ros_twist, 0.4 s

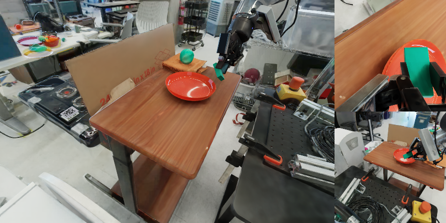R 504 -31 115, 2 68 -74, 39 67 63, 29. Camera 381 510 347, 39 -66 -64, -83 -56 6

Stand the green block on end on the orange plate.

twist: {linear: {x: 0.086, y: 0.045, z: -0.014}, angular: {x: -0.29, y: -1.41, z: 1.07}}
gripper: {position: 0.000}
